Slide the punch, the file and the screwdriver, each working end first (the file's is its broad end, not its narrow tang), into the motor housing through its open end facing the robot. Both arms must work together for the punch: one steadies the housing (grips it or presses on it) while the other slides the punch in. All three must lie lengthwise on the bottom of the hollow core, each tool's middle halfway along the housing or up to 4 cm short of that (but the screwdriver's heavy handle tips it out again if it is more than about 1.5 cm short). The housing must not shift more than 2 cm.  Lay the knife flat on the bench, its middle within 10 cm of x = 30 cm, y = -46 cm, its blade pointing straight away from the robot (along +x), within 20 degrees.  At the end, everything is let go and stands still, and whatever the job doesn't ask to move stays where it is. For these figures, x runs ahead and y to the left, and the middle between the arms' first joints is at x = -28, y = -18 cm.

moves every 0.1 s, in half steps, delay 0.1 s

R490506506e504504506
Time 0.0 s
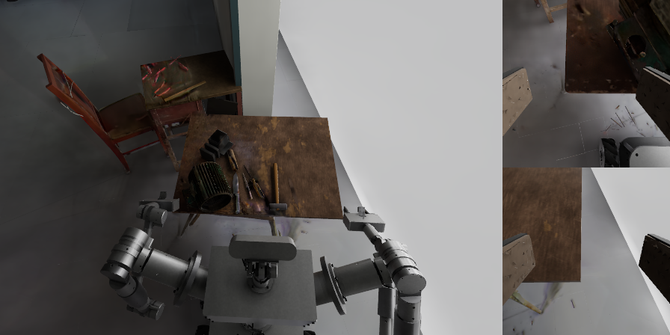C555 R619788389505563577600500494078e609762243 L397785401503582557600499496078e386779287

R457516524500496506500e513516519 L494500496
R418532542500492510500e524530539 L494500496
R385544558501488512500e535540556 L496500496
R359548563502486510500e542546574 L498502496
R343548562504484506500e546546586 L498502496
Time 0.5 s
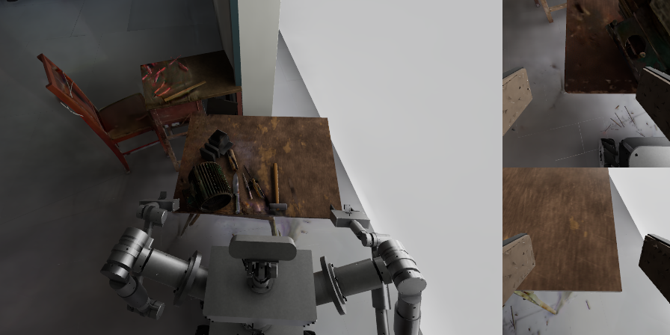C555 R598799399496564576600508498078e615769254 L396785401503582557600499496078e386779287

R338546554506480500500e547544596
R348540545508478494500e543538600
R368532538510480492500e539530598
R393524529512484489500e532522589
R421516520512486489500e525514569
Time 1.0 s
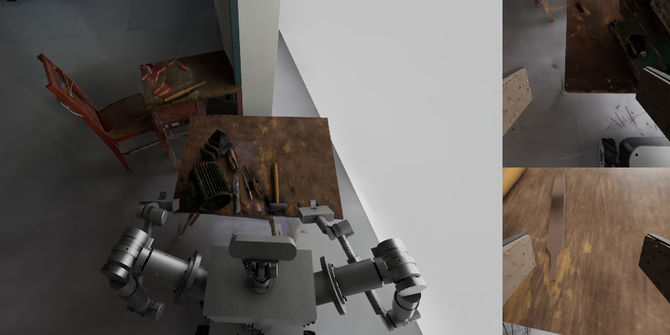C555 R566809409488561578599504512078e625777274 L396785401503582557600499496078e386779287

R451508512508490494500e514508541
R478500507504494498500e505502518
R490498502
R492498500
R494496500
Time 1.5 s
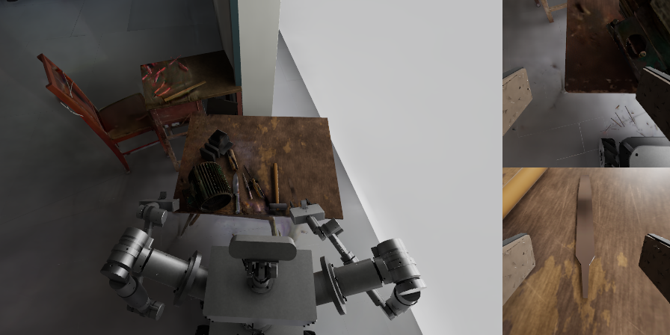C555 R559811412486558580599499517078e628779282 L396785401503582557600499496078e386779287

R494496500
R492496500
R494498500
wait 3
R500504500500500500483
R500506502500500500483
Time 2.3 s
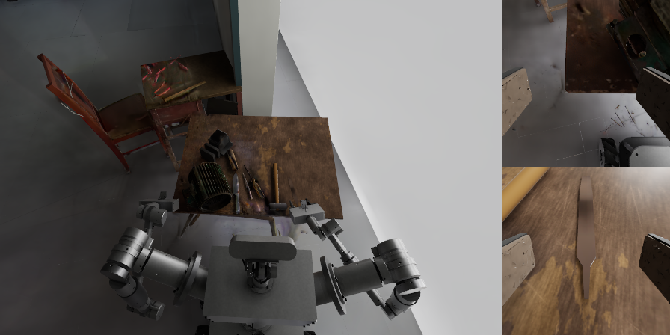C555 R558811412486558580598499518073e628779282 L396785401503582557600499496078e386779287

R500506502500500500493
R500506502500500500479
R498508502500500502480
R498508502500500502492
R500506500
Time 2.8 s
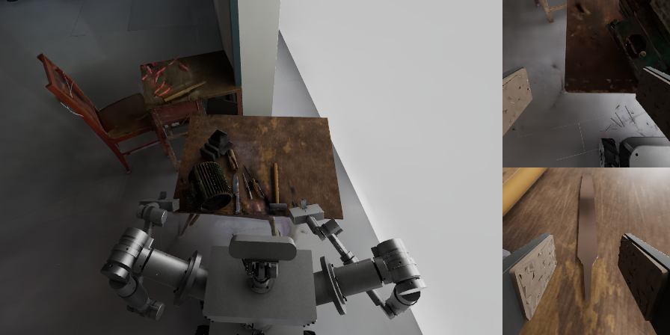C555 R558813412485558580598500518045e628779282 L396785401503582557600499496078e386779287

R500506500500500500488
R500508500500500500488
R500508502500500500495
R500506502
R500506500
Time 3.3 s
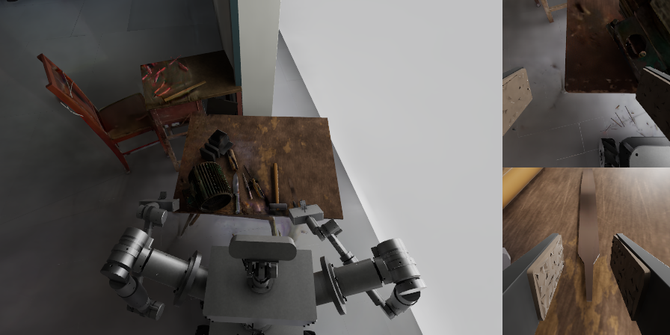C555 R558815413485558580598500518034e628779282 L396785401503582557600499496078e386779287

R500508500
R500508500
R500508500
R500508500
R500508500
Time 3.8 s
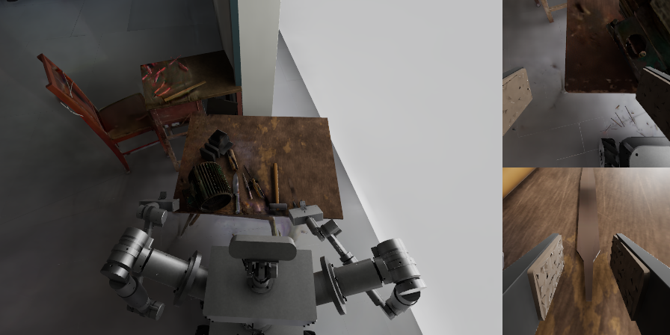C555 R558816413485557580598500518034e628779282 L396785401503582557600499496078e386779287

R500508500
R500508500
R500508500
R500500500
R500500500
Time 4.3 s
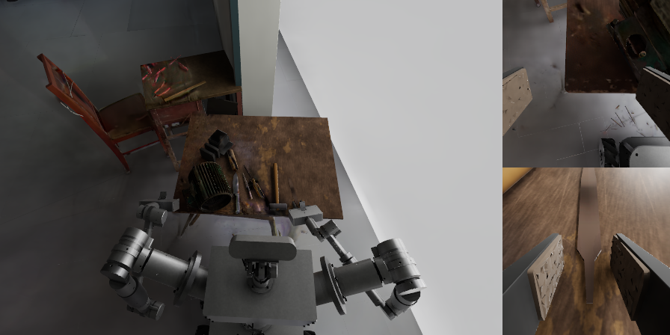C555 R557817413485557581598500519034e628779282 L396785401503582557600499496078e386779287

R502504500
R500500498
R500498498
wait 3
R500500498500500500467
R502500498500500500467
R500500500500500500485
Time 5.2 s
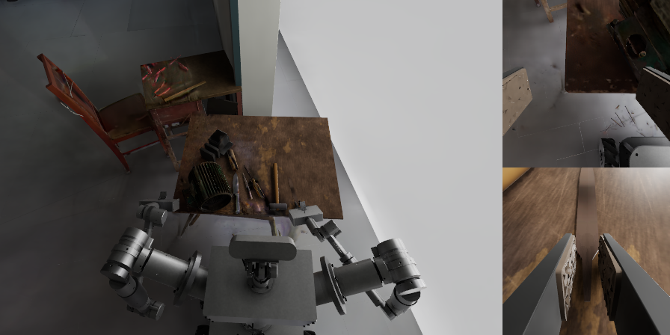C555 R558817413485557581598500518015e628779281 L396785401503582557600499496078e386779287

R500500500500500500487
R500500500500500500487
R500500500500500500487
R500476492
R499452484500498500490
R496440460498490506490
R495438438496486510490
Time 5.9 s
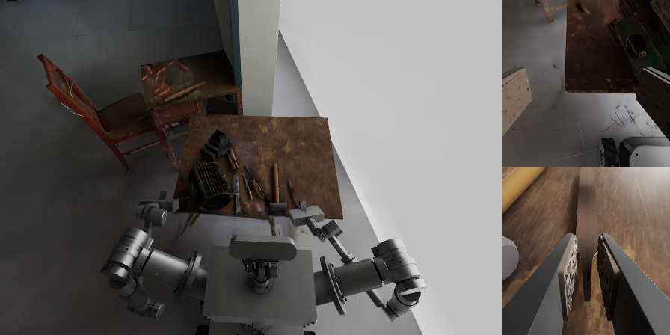C555 R557810408481557580598502521014e632777279 L396785401503582557600499496078e386779287

R498444424496484510490
R496446418497482512490
R498450416495482512490
R498450416497482512490
R500472452498490508490
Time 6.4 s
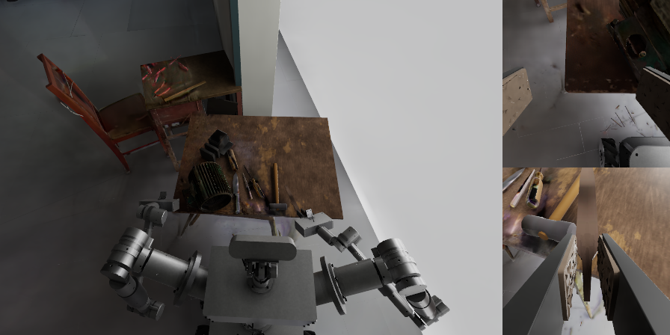C555 R555795387463557573592514536014e648767272 L396785401503582557600499496078e386779287

R501494486
hold
hold
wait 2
R484502501498500504490e495508512
R436508503495498514490e478530539
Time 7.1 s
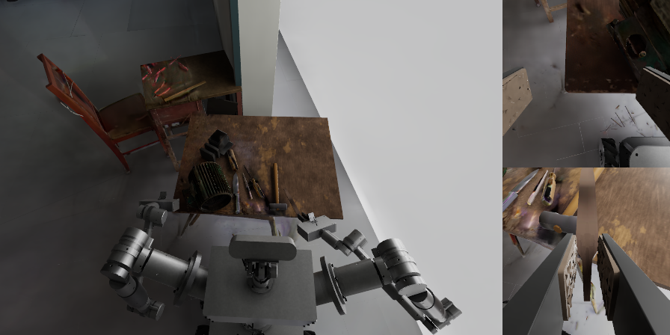C555 R555795385461557572592516537014e652764272 L396785401503582557600499496078e386779287

R372512498489496527490e453556572
R315510487486492535490e431570603
R278502469486488535490e414568624
R265494445485482531490e402558635
R274490423489478525490e400540631
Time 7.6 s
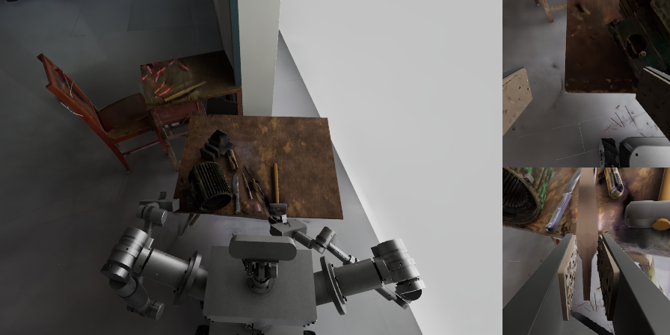C555 R514798380443553562582544537014e638777293 L396785401503582557600499496078e386779287

R308488417493478518490e408524617
R356492425497482512490e424510590
R416494452498488506490e453502554
R467496480500494502490e481500521
R494498496
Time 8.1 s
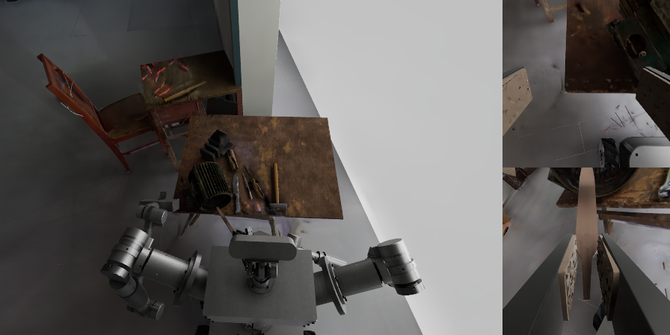C555 R476796364428548550569556546014e619783316 L396785401503582557600499496078e386779287

hold
hold
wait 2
R493504514502502498490e488500507
R474512551506506494490e457502524
R450518591509510488490e422498546
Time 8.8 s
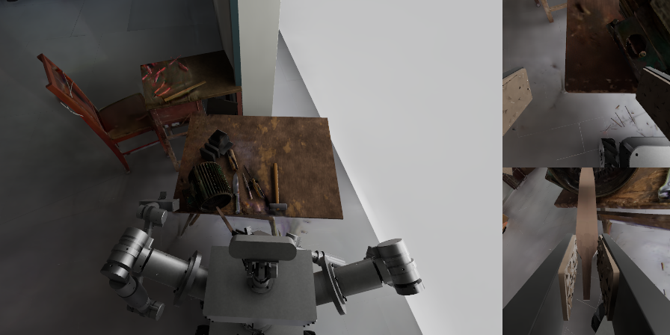C555 R475798367429549551571555545014e615782318 L396785401503582557600499496078e386779287

R432516615511514485490e391492557
R419512614511516483490e375482558
R419506598511514481490e372474550
R423502574509510482490e382470538
R438500547507508486490e407470525
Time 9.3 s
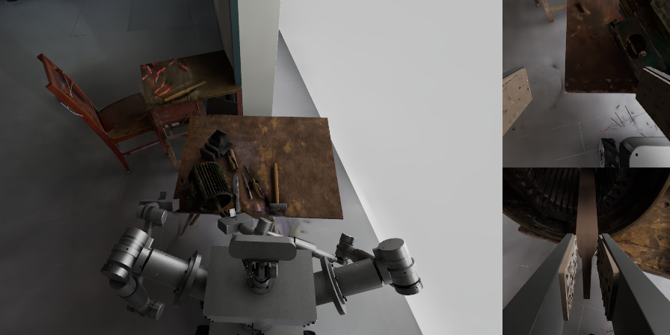C555 R458803394445554564583539539014e590779331 L396785401503582557600499496078e386779287

R459498522506504492490e441480513
R482496507e476492505
R496498502
hold
hold
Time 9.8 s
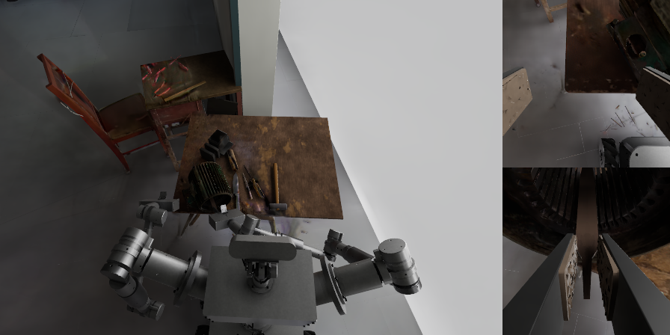C555 R451803398449554567586533538014e578776334 L396785401503582557600499496078e386779287

hold
R498500502
R498500506
R498502508
R496502506
R496502504e497492520
R496502504e499490522
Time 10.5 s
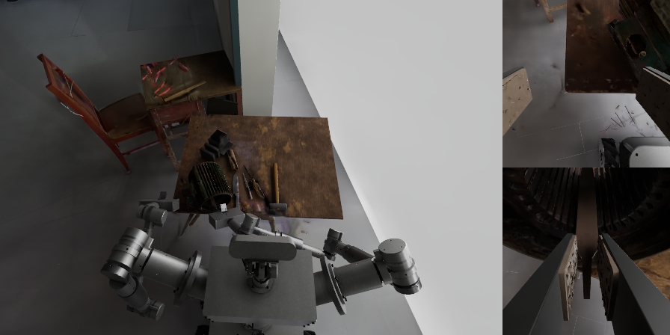C555 R450803400450554567586533538014e578775335 L396785401503582557600499496078e386779287

R496500508
R496502506
R496502506
R498502504
R498502504
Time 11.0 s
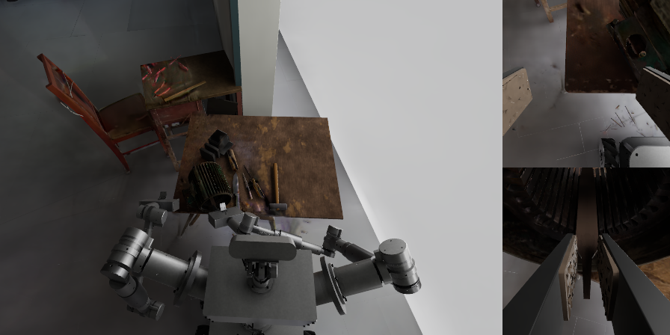C555 R450804401450554567586533538014e577774337 L396785401503582557600499496078e386779287

R496502506e497492514
R496502508e497492514
R496502508
R498502504
R498502504
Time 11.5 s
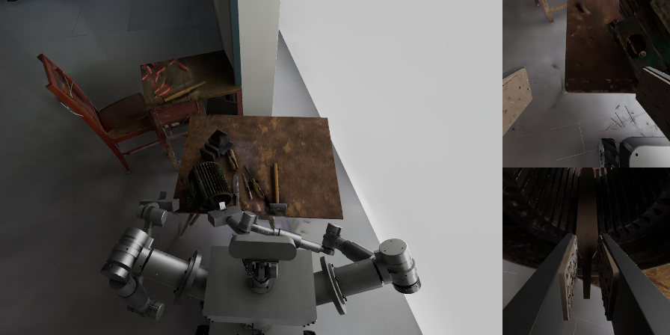C555 R449805403450554567586533538014e577773339 L396785401503582557600499496078e386779287

R496502506
R494500506
R496502506
R498502504
R498502504
